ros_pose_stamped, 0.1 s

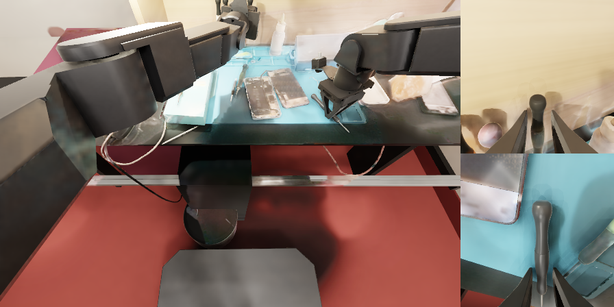R 570 -238 15, -8 -5 -100, 44 -90 1, 22. L 865 -35 118, 92 -37 -8, -37 -93 -2, 26. Base. Camera 219 26 419, 50 0 -86, -1 -100 -1
right_pose: {position: {x: 0.5700, y: -0.2378, z: 0.0155}, orientation: {x: 0.973, y: 0.225, z: -0.045, w: 0.015}}
right_gripper: {position: 0.0224}
left_pose: {position: {x: 0.8647, y: -0.0352, z: 0.1178}, orientation: {x: 0.722, y: -0.145, z: 0.666, w: 0.123}}
left_gripper: {position: 0.0263}
base: {forward: 0.0000, left: 0.0000, turn_left: 0.000}

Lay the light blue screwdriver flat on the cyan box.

right_pose: {position: {x: 0.5700, y: -0.2377, z: 0.0151}, orientation: {x: 0.973, y: 0.225, z: -0.045, w: 0.015}}
right_gripper: {position: 0.0230}
left_pose: {position: {x: 0.8647, y: -0.0352, z: 0.1178}, orientation: {x: 0.722, y: -0.146, z: 0.666, w: 0.122}}
left_gripper: {position: 0.0261}
